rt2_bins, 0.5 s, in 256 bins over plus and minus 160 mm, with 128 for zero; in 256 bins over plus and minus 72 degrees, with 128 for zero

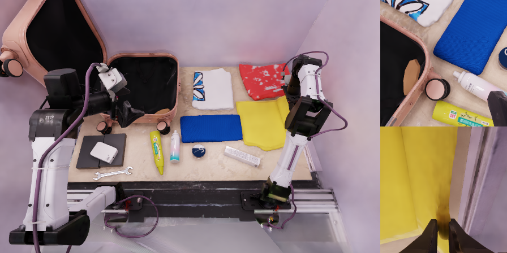R 407 -483 95, -3 -23 -97, 4 -97 23, 9. L 251 187 362, 55 -76 -36, -83 -55 -11, 90. Camera -111 11 858, 48 0 -88, 0 -100 0

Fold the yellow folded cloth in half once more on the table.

0 130 206 132 104 129 129 255 128 128 128 128 128 128 0
